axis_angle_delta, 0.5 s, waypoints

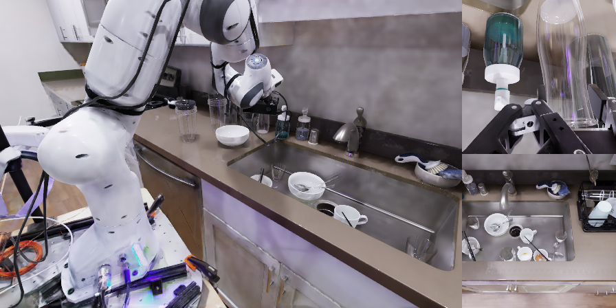R 702 242 177, 59 46 -67, -60 80 2, 48. Camera -31 -491 469, 53 72 -46, 80 -60 -1

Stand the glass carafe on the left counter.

position: 2.5 4.3 -3.6; rotation: -0.02 -0.65 0.76 2.9; gripper: 0.9
